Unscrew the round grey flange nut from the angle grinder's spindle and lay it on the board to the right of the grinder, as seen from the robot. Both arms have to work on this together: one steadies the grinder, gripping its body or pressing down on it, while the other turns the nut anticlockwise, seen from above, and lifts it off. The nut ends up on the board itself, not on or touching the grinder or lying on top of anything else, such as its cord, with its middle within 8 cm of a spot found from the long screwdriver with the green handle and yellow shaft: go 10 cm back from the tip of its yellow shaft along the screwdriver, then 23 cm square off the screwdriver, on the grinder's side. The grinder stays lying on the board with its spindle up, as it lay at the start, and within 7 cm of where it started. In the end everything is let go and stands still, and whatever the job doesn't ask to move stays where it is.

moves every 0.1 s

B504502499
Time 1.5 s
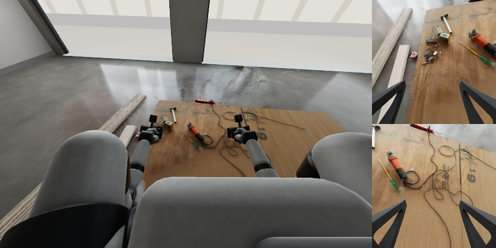C547 R587659384514566573598480499089e574605268 L444660383488566574598522497089e453605267

R500502498 L500502499 B509504495
R500502498 L500502499 B513506493
L499502499 B517508492
L500502499 B518508491
B518508491
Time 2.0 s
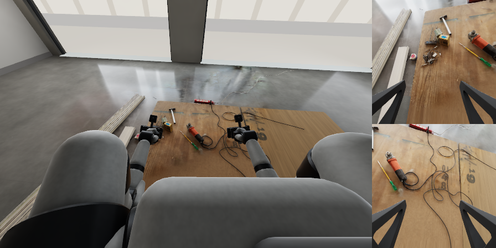C547 R587658384514566574598480499089e574605267 L444660383488566574598522497089e453605267

B518508491
B518508492
B518508492
B518508491
B517508491
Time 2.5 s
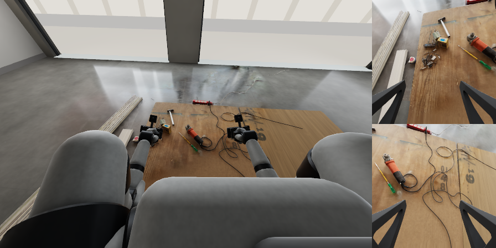C547 R587658384514566574598480499089e574605267 L444660383488566574598522497089e453605267

B517508491
B517508491
B518508491
B518509491
B518509492
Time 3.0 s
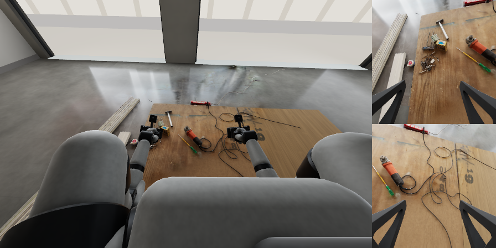C547 R587658384514566574598480499089e574605267 L444660383488566574598522497089e454605267

B518509492
B518508491
B518508491
B518508491
B517508491
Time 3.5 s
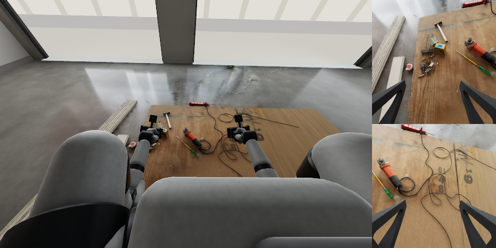C547 R587658384514566574598480499089e574605267 L444660383488566574598522497089e453605267

B517508491
B517508491
B518508491
B518508492
B518509492
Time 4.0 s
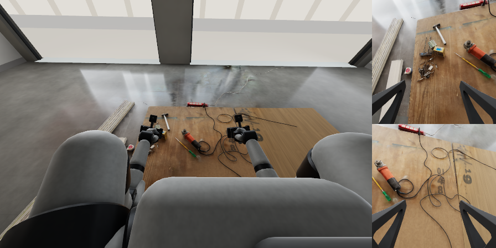C547 R587658384514566574598480499089e574605267 L444660383488566574598522497089e453605267

B518509491
B518509491
B518508491
B518508491
B517508491
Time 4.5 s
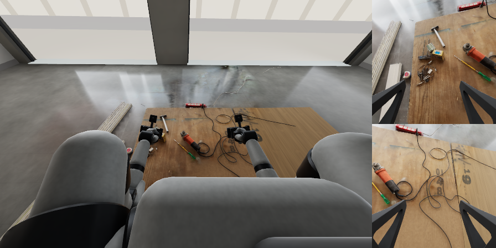C547 R587658384514566574598480499089e574605267 L444660383488566574598522497089e453605267

B517508491
B517508492
B518508492
B518509492
B518509491
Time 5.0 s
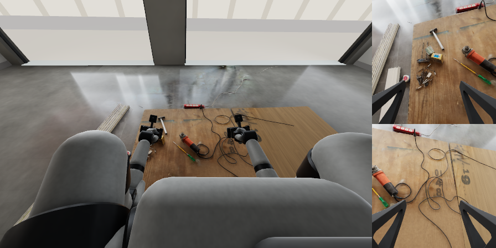C547 R587658384514566574598480499089e574605267 L444660383488566574598522497089e454605267

B518509491
B518508491
B517508491
B517508491
B517508491
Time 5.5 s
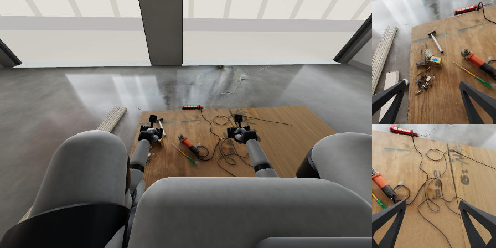C547 R587658384514566574598480499089e574605267 L444660383488566574598522497089e453605267

B517508491
B518509491
B518509491
B518509492
B518508492
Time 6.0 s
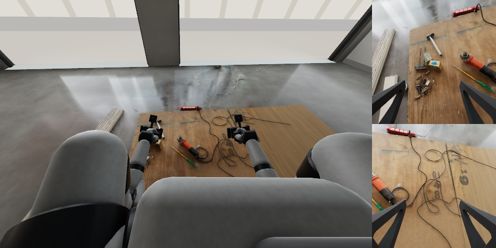C547 R587658384514566574598480499089e574605267 L444660383488566574598522497089e454605267

B518508491
B517508491
B517508491
B517509491
B517509492
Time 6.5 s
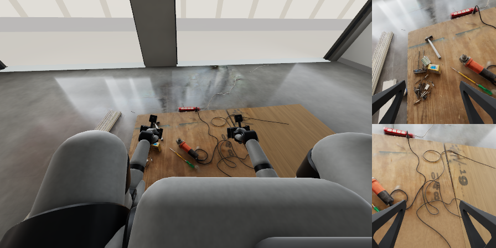C547 R587658384514566574598480499089e574605267 L444660383488566574598522497089e454605267

B518509492
B518508491
B518508491
B518508491
B517509491
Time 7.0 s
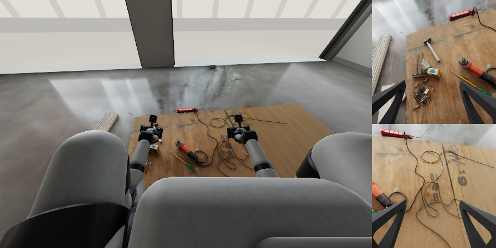C547 R587658384514566574598480499089e574605267 L444660383488566574598522497089e453605267

B517509491
B517509491
B517508491
B518508492
B518508492
